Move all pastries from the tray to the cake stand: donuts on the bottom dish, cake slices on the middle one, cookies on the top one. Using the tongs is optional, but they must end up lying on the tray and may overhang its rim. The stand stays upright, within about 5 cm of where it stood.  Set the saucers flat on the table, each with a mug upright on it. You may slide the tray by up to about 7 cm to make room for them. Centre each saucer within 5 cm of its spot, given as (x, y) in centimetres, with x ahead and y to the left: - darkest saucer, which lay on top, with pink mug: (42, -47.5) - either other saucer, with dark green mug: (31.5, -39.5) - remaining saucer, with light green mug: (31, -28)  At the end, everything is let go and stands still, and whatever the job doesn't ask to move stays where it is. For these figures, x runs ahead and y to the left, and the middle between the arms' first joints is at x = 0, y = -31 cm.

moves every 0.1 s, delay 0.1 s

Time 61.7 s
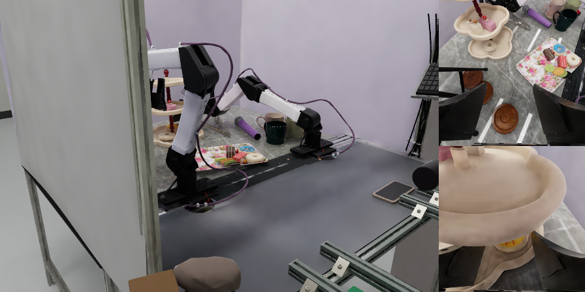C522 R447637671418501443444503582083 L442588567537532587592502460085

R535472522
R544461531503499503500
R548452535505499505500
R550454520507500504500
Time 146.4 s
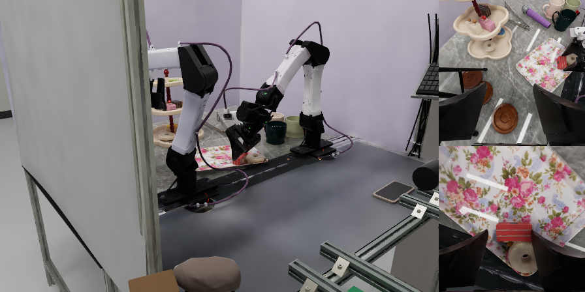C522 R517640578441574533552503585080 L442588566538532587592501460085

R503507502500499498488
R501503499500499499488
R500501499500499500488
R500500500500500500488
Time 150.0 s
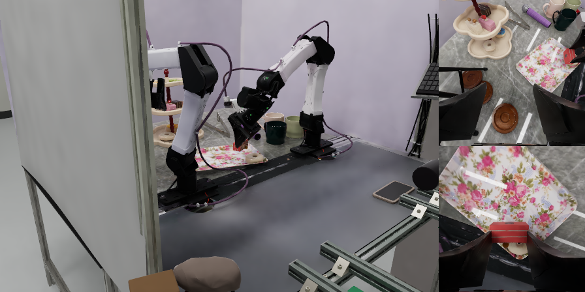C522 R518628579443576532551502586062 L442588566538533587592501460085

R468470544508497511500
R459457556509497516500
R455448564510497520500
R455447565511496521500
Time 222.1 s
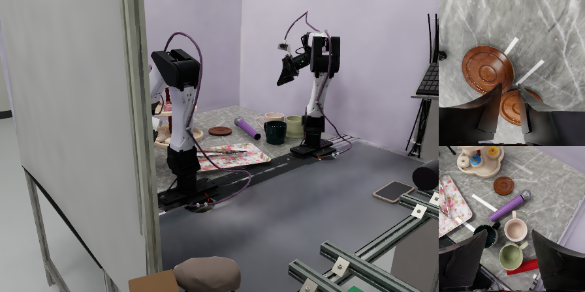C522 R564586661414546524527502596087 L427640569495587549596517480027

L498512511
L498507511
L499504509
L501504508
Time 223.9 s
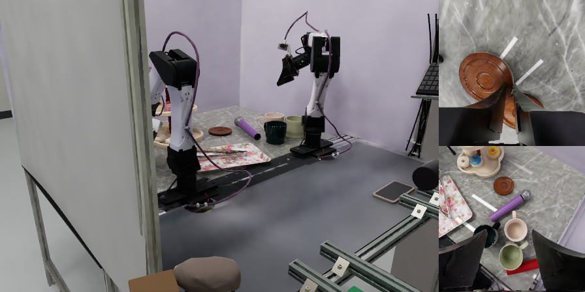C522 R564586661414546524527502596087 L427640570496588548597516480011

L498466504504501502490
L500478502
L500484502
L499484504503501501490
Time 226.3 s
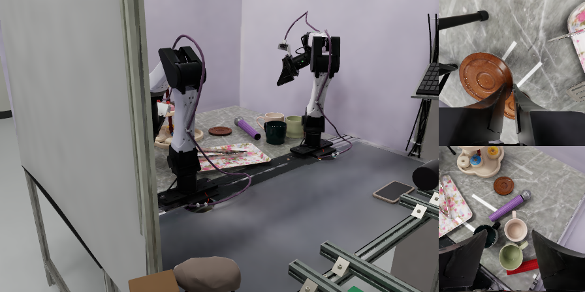C522 R564586661414546524527502596087 L437627577498586551596516476011

L566464535500489500490
L564475538499488500490
L563487541498488500490
L560507545496489501490
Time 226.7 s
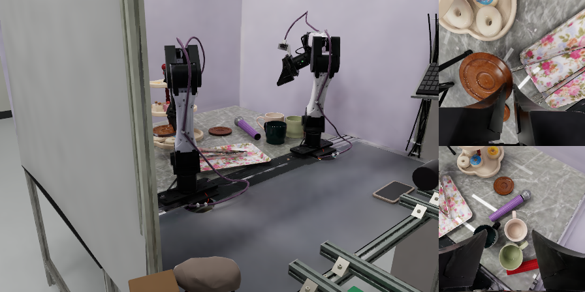C522 R564586661414546524527502596087 L462616591501584554595516473011

L557519549496490502490
L550526553498490503490
L545528558502491503490
L537526557505491503490
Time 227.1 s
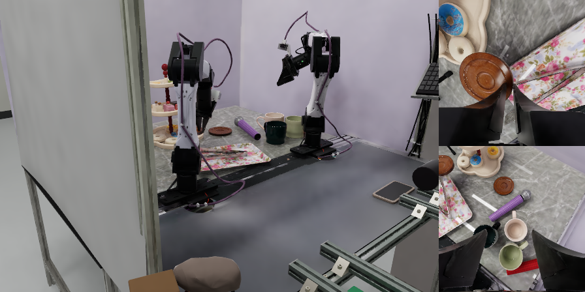C522 R564586661414546524527502596087 L483623604501588547595514472011

L533524554506491502490
L526521546506491502490
L522518540506492502490
L513518529506493502490
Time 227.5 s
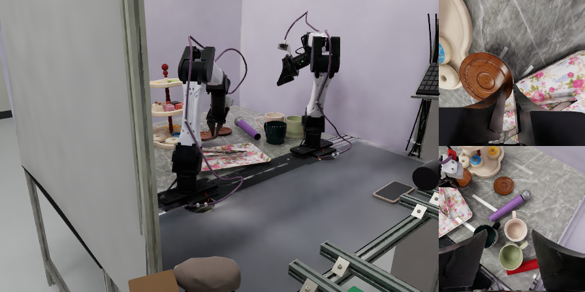C522 R564586661414546524527502596087 L494631616500589546595514473011

L507518522505494502490
L501517515505494502490
L498517513504494503490
L497512510504495503490
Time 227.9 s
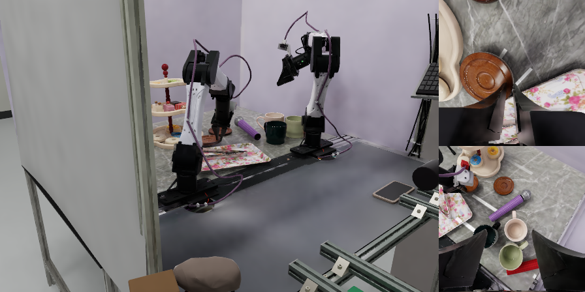C522 R564586661414546524527502596087 L499638622499588548596514475011

L497509507503495503490
L496507504502496503490
L496506503502496503490
L496506502502496503490
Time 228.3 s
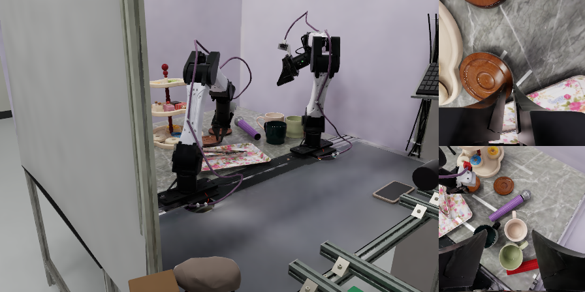C522 R564586661414546524527502596087 L499639623499587549596514476011

L496506502501496503490
L496507501501496503490
L496507499500497502490
L497505498
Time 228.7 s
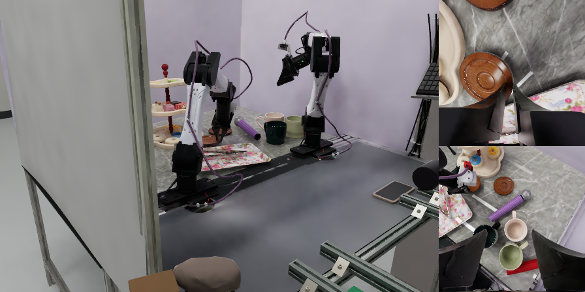C522 R564586661414546524527502596087 L499640624496586551596517479011

L498502499
L500499500
hold
hold
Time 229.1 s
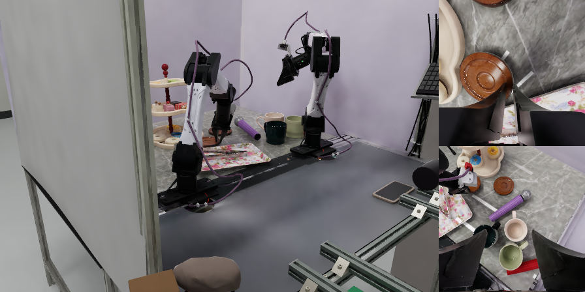C522 R564586661414546524527502596087 L498641624495586551596518480011

L500503499
L499507498
L498508495
L496508493
L495504493
L495501492
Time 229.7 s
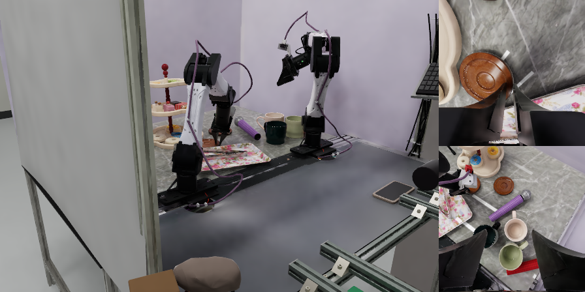C522 R564586661414546524527502596087 L498643623494586551596518481011

L497500491
L498500491
L498500491497502500490
L498500491497502500490
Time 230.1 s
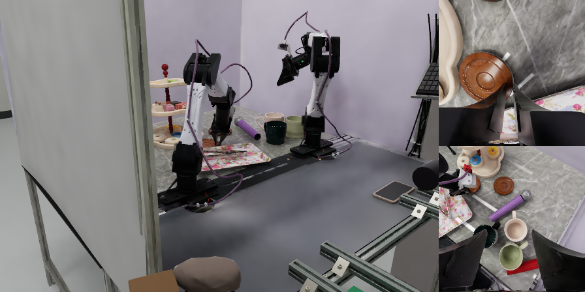C522 R564586661414546524527502596087 L497643623494585553596518481012

L499500491496501500517
L499500492497501499517
L499500494497501500515
L499498498
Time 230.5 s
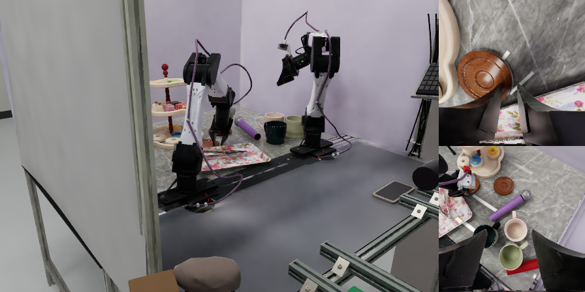C522 R564586661414546524527502596087 L497644621495586551596518480026

L499498499
L499498500
L499498501
L499498502
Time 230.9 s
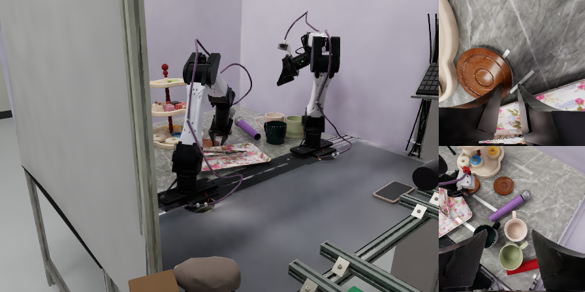C522 R564586661414546524527502596087 L497644620494586550596518480027

L500498503
L500498503
L500498503
L500498503
L500498503
L500498503
L500498503
L500498503
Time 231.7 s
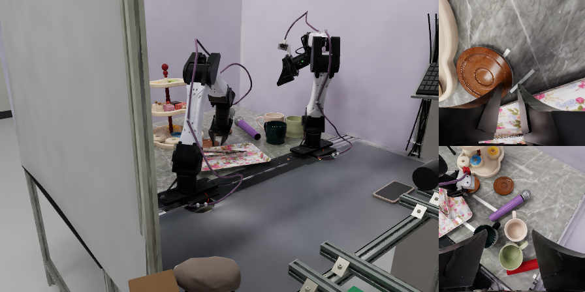C522 R564586661414546524527502596087 L497644620494587550596518479027

L501498504
L501498504
L501498504
L501498504
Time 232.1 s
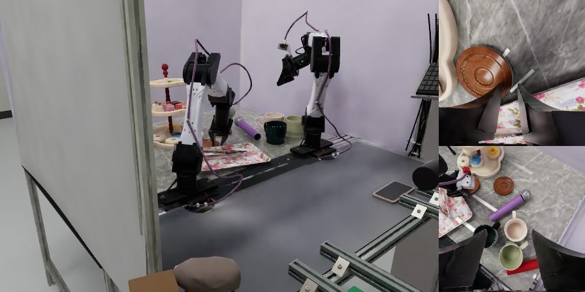C522 R564586661414546524527502596087 L497644620494587549596518479027

L501498503
L500499503
L501499502
L500499502
L500487502
L500475502
L487463488
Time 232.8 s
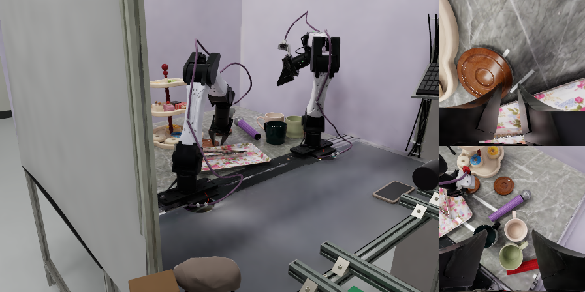C522 R564586661414546524527502596087 L497643620495587550596518479027

L472456471
L454456452
L444464438
L441476431495503502500
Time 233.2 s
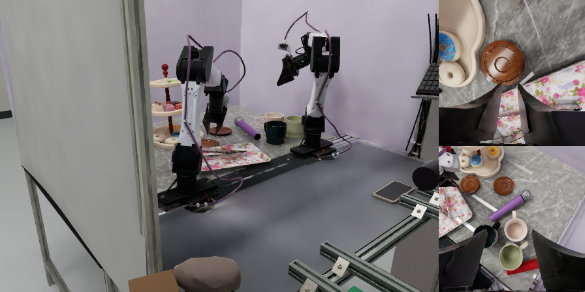C522 R564586661414546524527502596087 L489628615495584554597518482027

L443484429493505503500
L447491427492507503500
L450494426491509503500
L454504422490511503500
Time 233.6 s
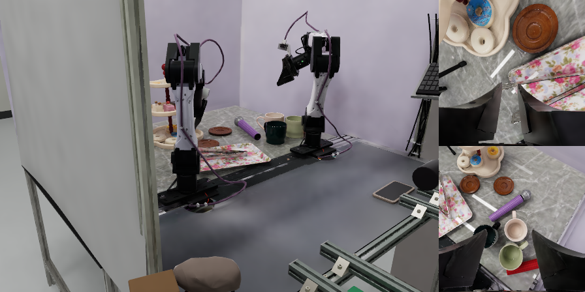C522 R564586661414546524527502596087 L469617597492583555597520484027

L457513420488512503500
L463528416485514503500
L469538416484516503500
L476546417483517502500
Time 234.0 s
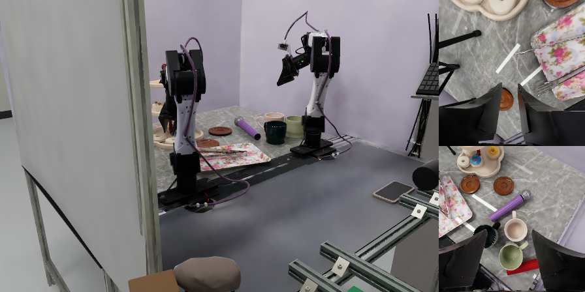C522 R564586661414546524527502596087 L451616576490585552595524480027

L481549420483517501500
L487544431485515499500
L492541440487513497500
L499533456490511495500
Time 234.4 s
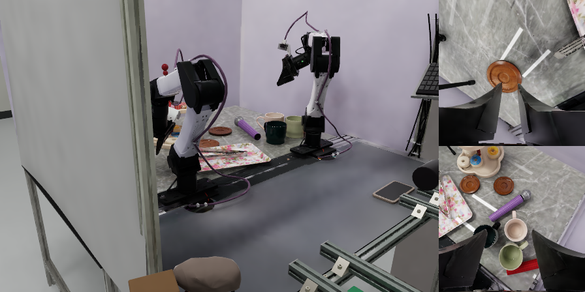C522 R564586661414546524527502596087 L441626553488590542593525472027

L505528466492508494500
L510521480495508494500
L513517488496506494500
L515515492497505493500
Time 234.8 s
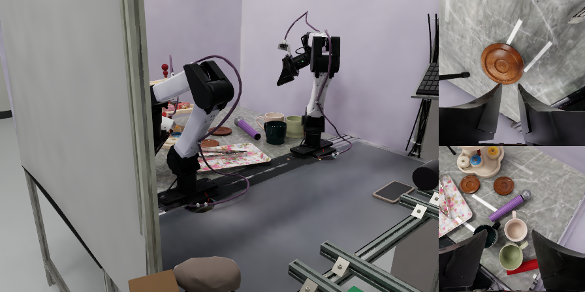C522 R564586661414546524527502596087 L437630545489592538591524467027

L516514493497504493500
L516514493497503493500
L515514492496502493500
L514513493496501493500
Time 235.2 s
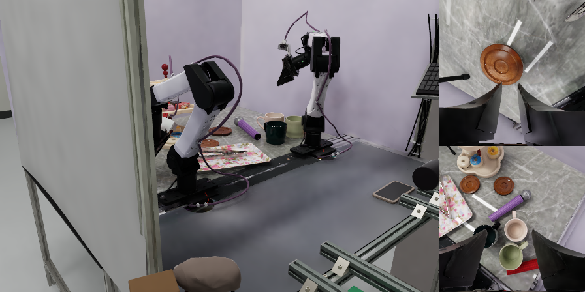C522 R564586661414546524527502596087 L437631545491592538590524465027

L509508495498501495500
L505504498499501497500
L503502499
hold
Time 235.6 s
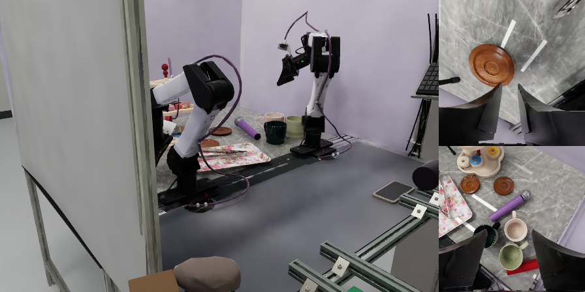C522 R564586661414546524527502596087 L441634543496593536591518463027

hold
hold
L496510505500499501500
L494520510501499502500
L495526509
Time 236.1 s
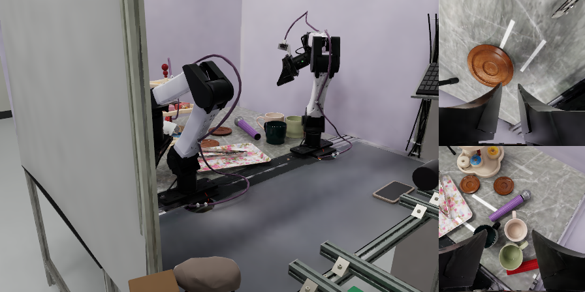C522 R564586661414546524527502596087 L441634543497593535591517463027

L494524509502499503500
L493517510503499504500
L491512511504498505500
L491506510503498505500
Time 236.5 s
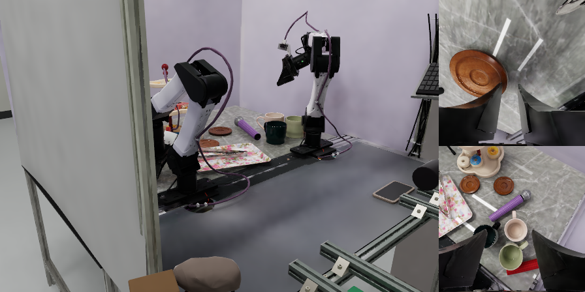C522 R564586661414546524527502596087 L442643542500594533591513462027

L493504507502498504500
L495502506502499503500
L497502504
L498502503
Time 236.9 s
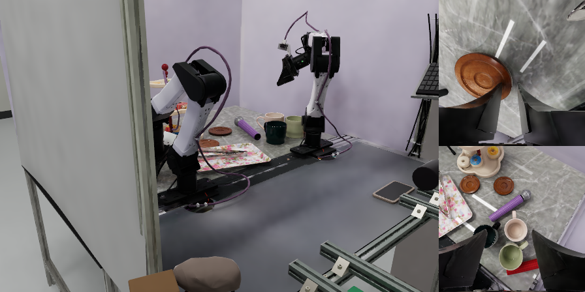C522 R564586661414546524527502596087 L441644544497593535591517463027

L498502502
L499502501500499501472
L499502500499499501472
L502503498498499499482
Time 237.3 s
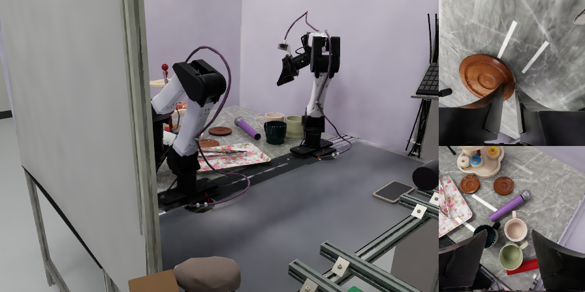C522 R564586661414546524527502596087 L440644545495593537591519463018

L504501496498499498490
L504501496498499498490
L504500497498499499490
L507492494497499497490
L509484491496499496490
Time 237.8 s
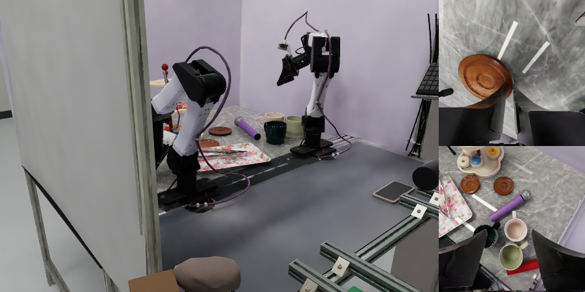C522 R564586661414546524527502596087 L439644546495593537591520463011

L508470492496499497490
L504457495498499498490
L498454502
L494457504502500503490
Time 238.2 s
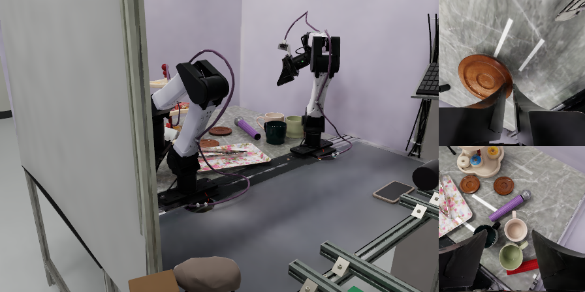C522 R564586661414546524527502596087 L442639544498594534592516463011

L497472502
L499482500
L498486501
L496486503
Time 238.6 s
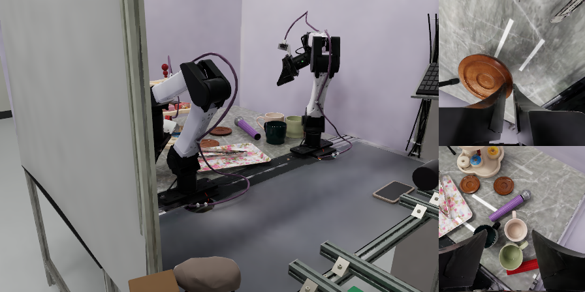C522 R564586661414546524527502596087 L442633544498594534592515463011

L495485504502500503490
L494487504502499503490
L496491503
L498497500
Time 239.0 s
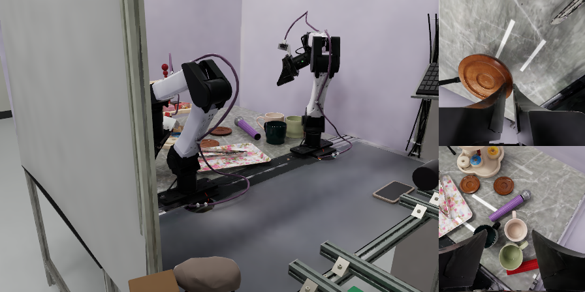C522 R564586661414546524527502596087 L441630544497594535591517463011

hold
hold
hold
hold
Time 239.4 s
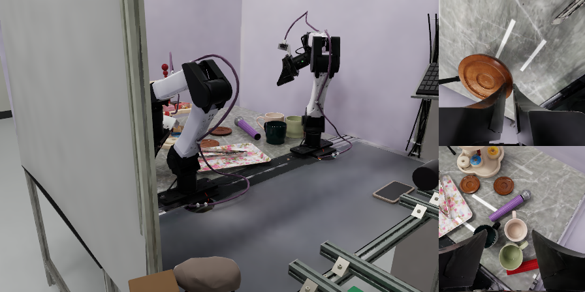C522 R564586661414546524527502596087 L441630544496594535591517464011

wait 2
L510495512501497499490
L521490523501493498490
L536481540501493498490
L543475550502492498490
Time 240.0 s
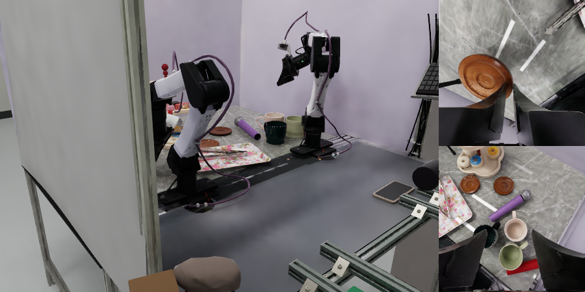C522 R564586661414546524527502596087 L443629547496594535591517463011

L547473555501492498490
L548474556500491498490
L547477556499491499490
L547480556499492500490
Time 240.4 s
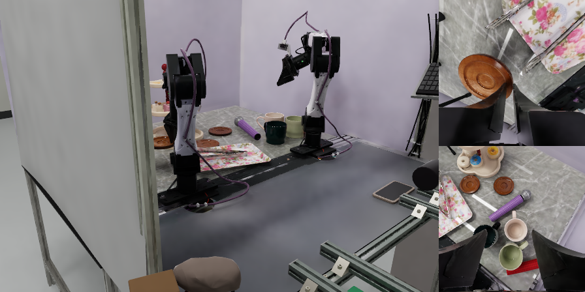C522 R564586661414546524527502596087 L461619567499593537590517460011

L547487557499493501490
L548493557499493501490
L549502558499494501490
L549509558500495501490
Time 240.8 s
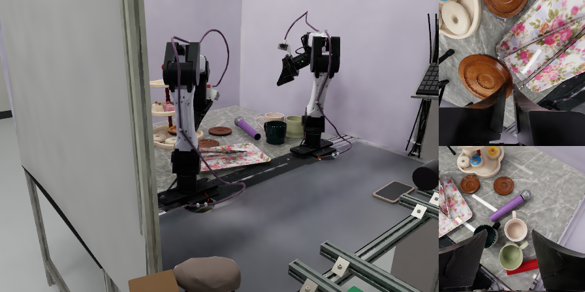C522 R564586661414546524527502596087 L478614587500593536590516460011

L549516558500495502490
L549521559501496502490
L550523561502496501490
L550524561503496501490
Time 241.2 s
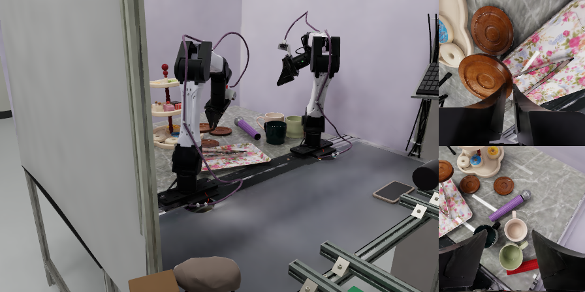C522 R564586661414546524527502596087 L495619605499594534590516460011

L548522559503496501490
L546522555502497501490
L540521546501497502490
L533522538500497502490
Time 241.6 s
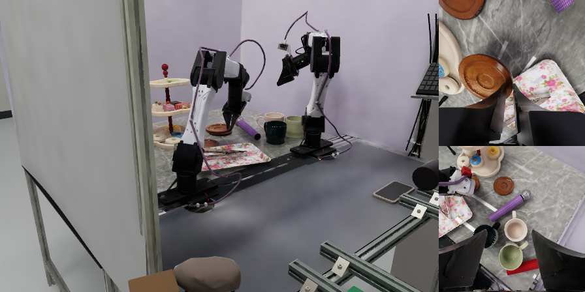C522 R564586661414546524527502596087 L512627624500593537591516462011

L524522526498498503490
L518522520498498503490
L509522511498498503490
L504523505498498503490
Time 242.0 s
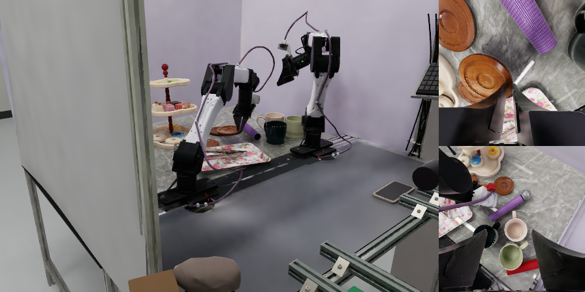C522 R564586661414546524527502596087 L521632634500592538591515463011

L499523499498499503490
L498521500499499503490
L498517501
L498516500
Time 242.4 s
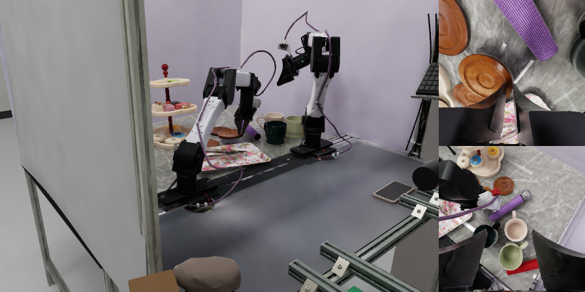C522 R564586661414546524527502596087 L523636636499593537592515463011

L498515500499500503490
L498515499499500503490
L498514499499500503490
L498513499
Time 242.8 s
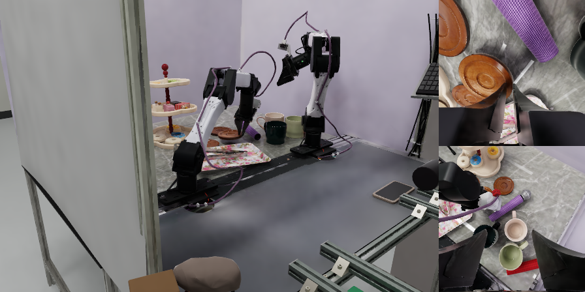C522 R564586661414546524527502596087 L523637636499593537592515464011

L498511499
L498509499
L499505500
hold
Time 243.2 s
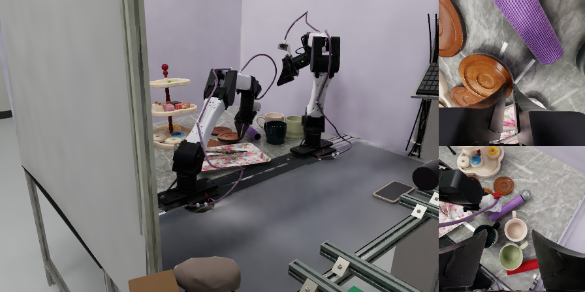C522 R564586661414546524527502596087 L522640636497593536592517464011

hold
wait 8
L499502499
L499506500
L497507500
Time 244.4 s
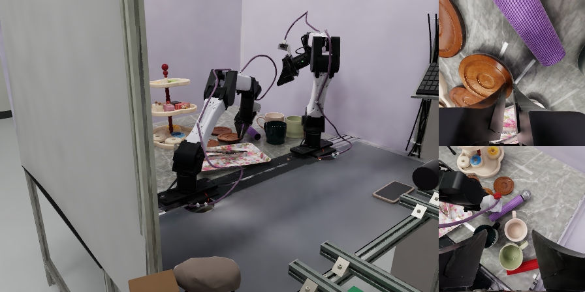C522 R564586661414546524527502596087 L522641635496593536591518464011

L495505503
L496502504
L497499504
L499498502
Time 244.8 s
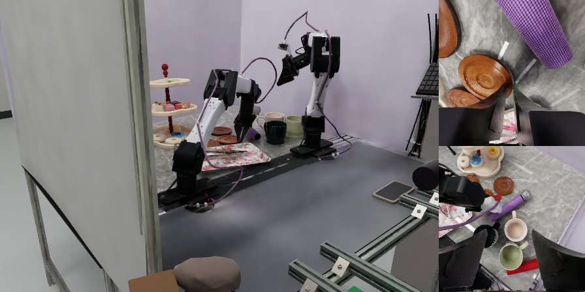C522 R564586661414546524527502596087 L522644635495593536591519464011

L499497501
L499497501500501498518
L500497501500501498518
L500497500500501498516
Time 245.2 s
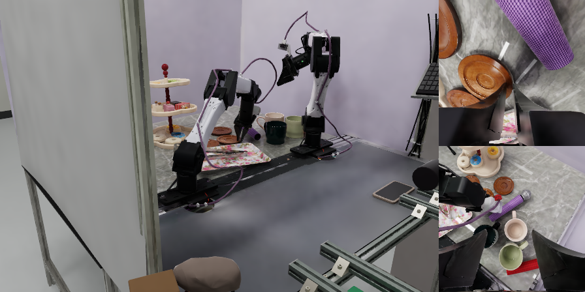C522 R564586661414546524527502596087 L522644635495593536591519464018

L499495502
L499495502
L499495502
L498495502
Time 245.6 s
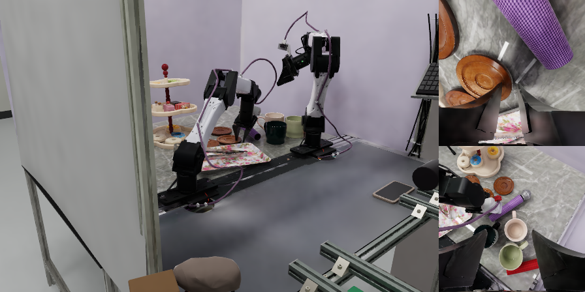C522 R564586661414546524527502596087 L522644635496593535591518463027

L498495502
L499495502
L499495501
L500496501
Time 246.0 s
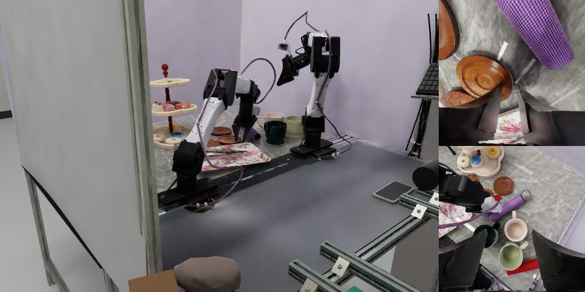C522 R564586661414546524527502596087 L522644635497594535591517463027

L501496501
L501496501
L500497501
L500497501
L500497500
L500498500
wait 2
